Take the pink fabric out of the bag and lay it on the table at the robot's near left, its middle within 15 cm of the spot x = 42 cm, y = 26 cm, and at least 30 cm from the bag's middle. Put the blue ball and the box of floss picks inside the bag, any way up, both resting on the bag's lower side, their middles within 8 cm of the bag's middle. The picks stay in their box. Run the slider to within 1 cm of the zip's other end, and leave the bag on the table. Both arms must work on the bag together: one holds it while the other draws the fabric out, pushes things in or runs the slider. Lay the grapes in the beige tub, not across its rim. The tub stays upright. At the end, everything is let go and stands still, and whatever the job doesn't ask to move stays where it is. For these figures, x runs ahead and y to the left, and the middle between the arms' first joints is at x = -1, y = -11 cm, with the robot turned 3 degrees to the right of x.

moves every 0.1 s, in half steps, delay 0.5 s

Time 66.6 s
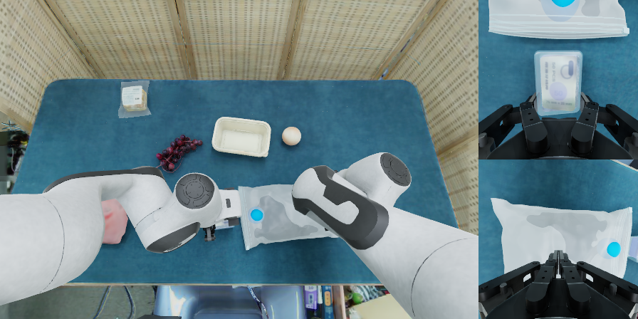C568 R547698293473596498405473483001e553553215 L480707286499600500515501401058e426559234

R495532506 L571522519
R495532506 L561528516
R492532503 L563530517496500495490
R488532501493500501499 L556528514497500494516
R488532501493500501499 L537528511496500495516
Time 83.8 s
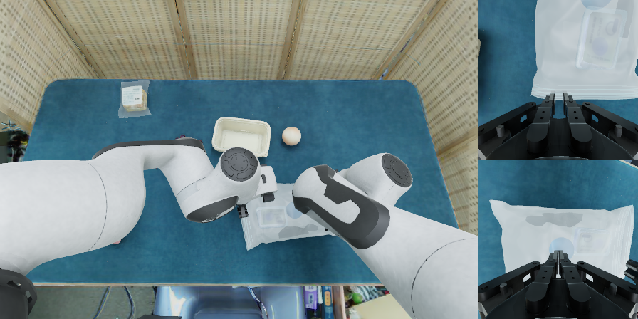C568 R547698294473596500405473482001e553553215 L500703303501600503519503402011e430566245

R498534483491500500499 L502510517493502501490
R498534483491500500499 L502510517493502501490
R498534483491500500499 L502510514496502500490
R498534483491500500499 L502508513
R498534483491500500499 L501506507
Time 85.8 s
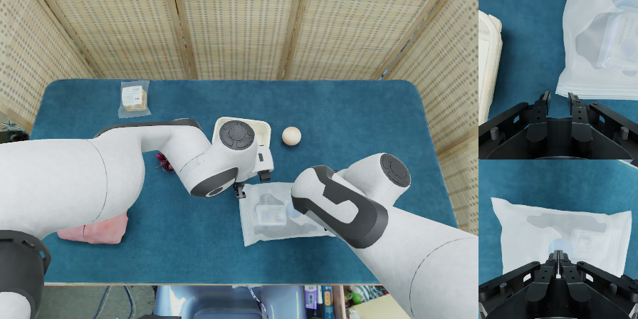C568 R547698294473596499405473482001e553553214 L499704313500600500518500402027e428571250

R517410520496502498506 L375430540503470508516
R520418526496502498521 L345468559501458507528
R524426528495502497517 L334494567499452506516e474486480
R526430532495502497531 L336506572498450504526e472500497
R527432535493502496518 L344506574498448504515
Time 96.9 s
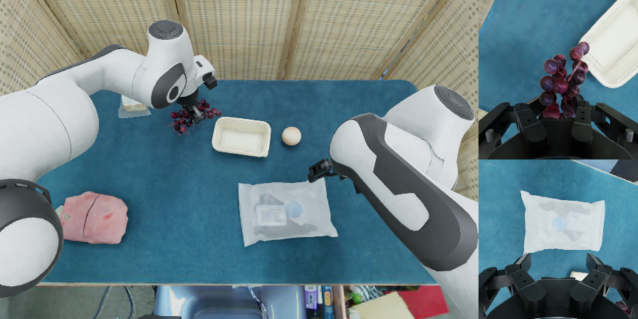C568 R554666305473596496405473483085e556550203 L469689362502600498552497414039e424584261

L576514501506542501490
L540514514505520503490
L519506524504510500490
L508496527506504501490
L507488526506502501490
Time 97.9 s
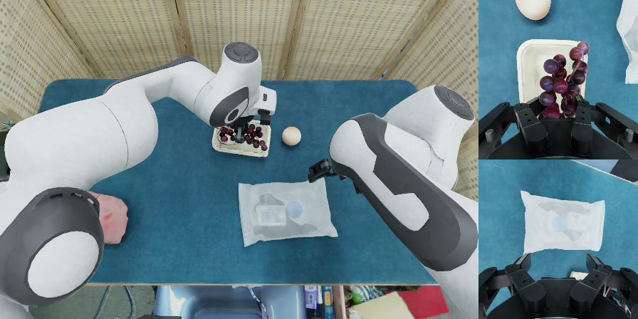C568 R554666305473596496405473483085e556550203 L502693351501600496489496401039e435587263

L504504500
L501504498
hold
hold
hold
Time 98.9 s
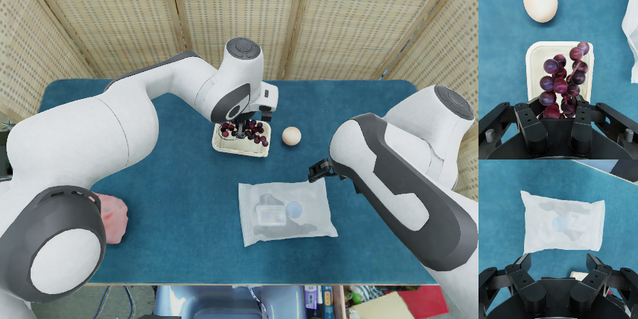C568 R554666305473596496405473483085e556550203 L503691354501600499488499401039e436588263

L485518508502490530490
L484530514504486540490
L490540519505486541490
L497548519504490527490
L500550518502492514490
L496546516502496505490
L490532515
L491524513
L494518511
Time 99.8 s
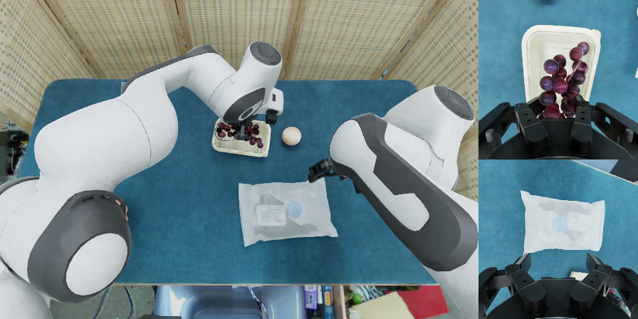C568 R554666305473596496405473483085e556550203 L500695354480598500494498400039e442591264

L500518509
L500522509
L502526510
L502524510
L503520511
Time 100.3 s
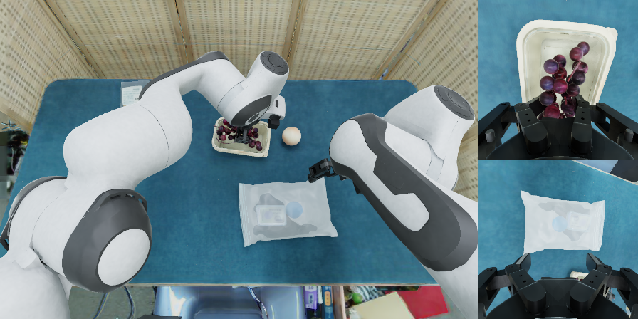C568 R554666305473596496405473483085e556550203 L499701354477597499495498400039e446596266

L503514511
L502508513
L502506513
L502506513
L503506508
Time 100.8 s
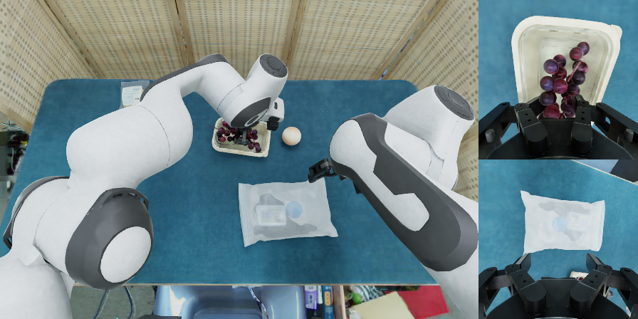C568 R554666305473596496405473483085e556550203 L499703354477597498496497400039e446597266

L502506505
L504504502
hold
hold
hold
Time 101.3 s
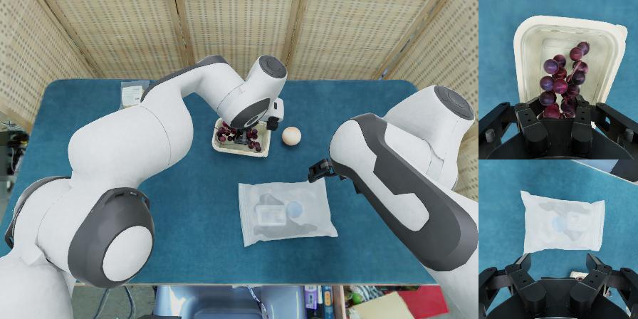C568 R554666305473596496405473483085e556550203 L499704355477597500496499400039e446597267

hold
hold
L499500497
L498500495
L498500495
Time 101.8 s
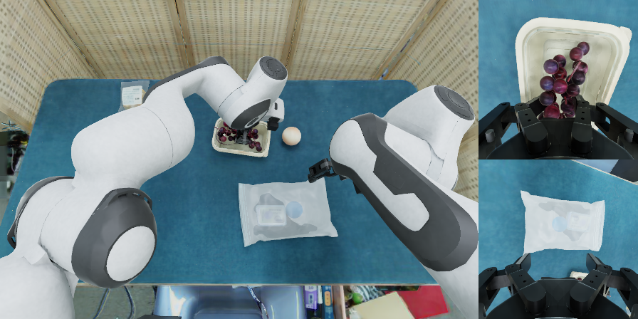C568 R554666305473596496405473483085e556550203 L500704356477597500496499400039e447598267

L497500492
L498498490498500499514
L497498489498500499514
L497498489498500499514
L497498489498500499509
L497498489
L498500487
L498500487
L498500487
L497500489
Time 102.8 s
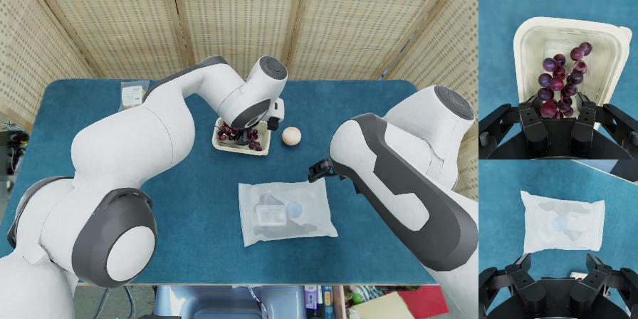C568 R554666305473596496405472483085e556550203 L500704356477597500496499400053e447598267

L497500489
L497500492
L498500495
L500500496
L501498498
hold
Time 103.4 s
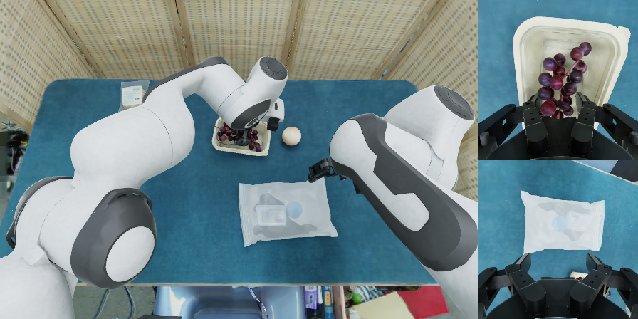C568 R554666305473596496405472483085e556550203 L500704355477597500496499400053e446597266

hold
hold
L502472501
L502446501
L498420499
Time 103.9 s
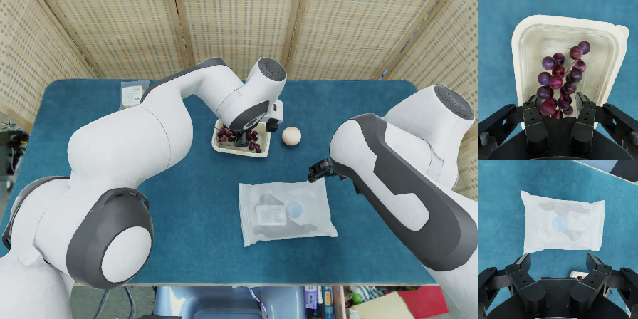C568 R554666305473596496405472483085e556550203 L499704354478598500496499400053e445595266

L492402498
L478390491498504495508
L465388484497508489508
L440384473496514478523
L418380463495518470515
L415392464498518470524
L418406463501516473512e431404416
L445442471502514483509e463434438
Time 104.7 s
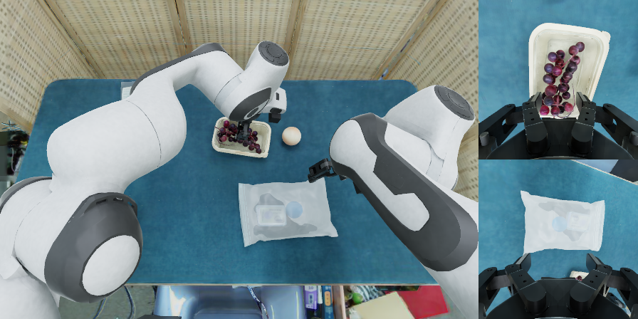C568 R554666305473596496405472483085e556550203 L499689355481598500497500400060e441588262

L474472480502512492500
L500492487501510498500
L514500494501508498500
L514500503499508497500
L510498507502506496500
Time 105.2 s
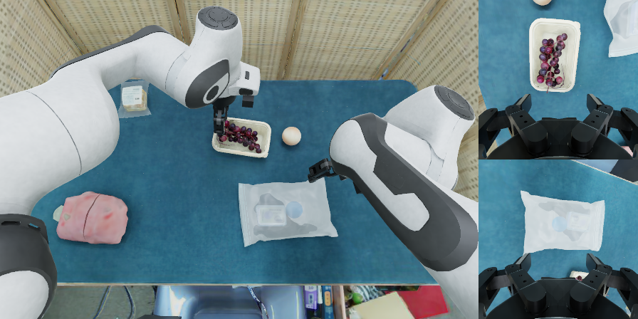C568 R554666305473596496405472483085e556550203 L485669350499600499492499400085e429573253

L506496510501506498500
L504496509
L501498507
L501498507
L501498507
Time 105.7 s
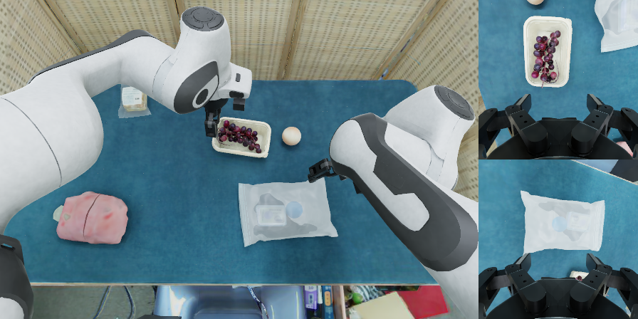C568 R554666305473596496405472483085e556550203 L485668347500600499489499401085e428569248

L500498504
hold
hold
hold
hold
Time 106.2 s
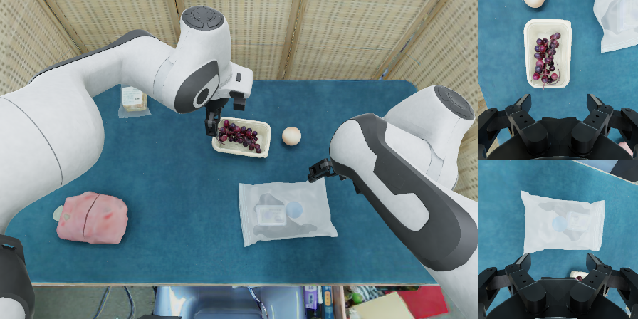C568 R554666305473596496405472483085e556550203 L485668348500600500487500401085e428569248

hold
hold
hold
hold
hold
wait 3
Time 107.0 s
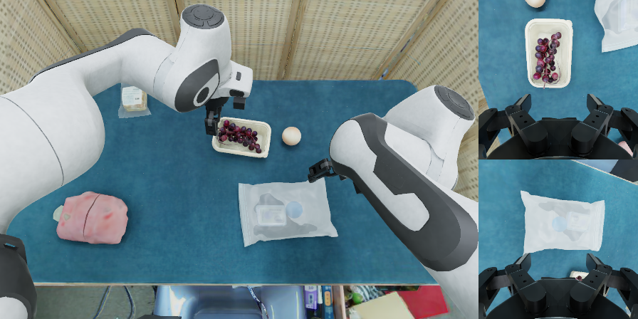C568 R554666305473596496405472483085e556550203 L485668348500600499487499401085e428569249

hold
hold
hold
hold
hold
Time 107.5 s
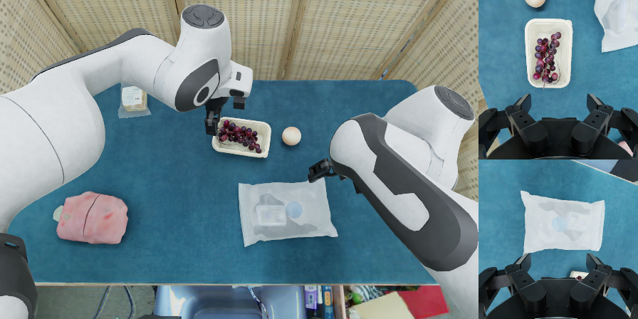C568 R554666305473596496405472483085e556550203 L485668348500600499487499401085e428570249

hold
hold
hold
hold
hold
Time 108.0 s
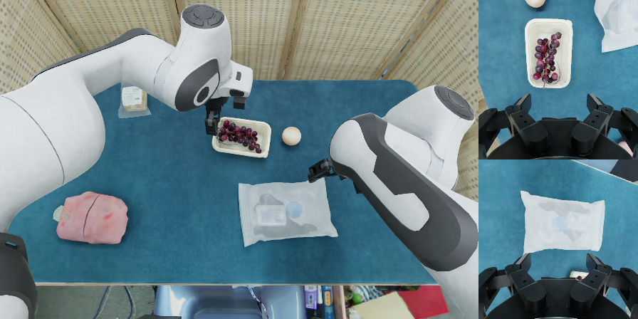C568 R554666305473596496405472483085e556550203 L485668348500600499487499401085e428570249

hold
hold
hold
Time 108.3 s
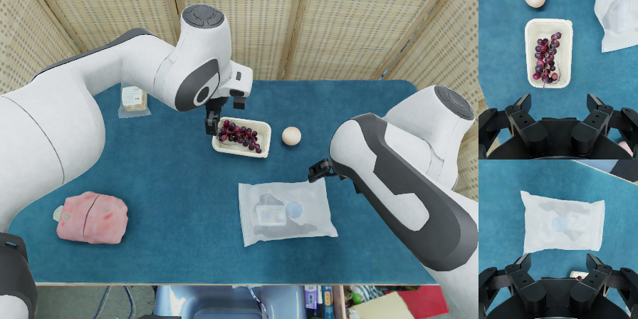C568 R554666305473596496405472483085e556550203 L485668348500600499487499401085e428570249

hold
hold
hold
hold
hold
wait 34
done
